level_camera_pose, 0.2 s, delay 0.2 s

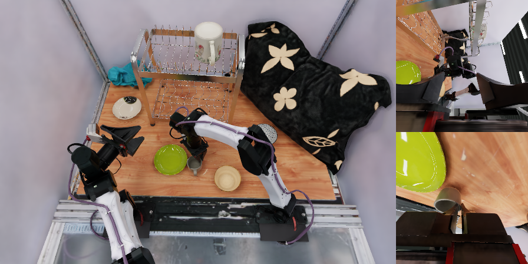R -9 890 396, -1 100 -1, 81 1 59, 8. L -223 670 395, 51 0 86, 12 -99 -7, 88. Camera 942, -1 86 51, 100 2 0
R498723349499600499581501559008 L444667349551500586512401493088

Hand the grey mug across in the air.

R497712350492600501581506559000
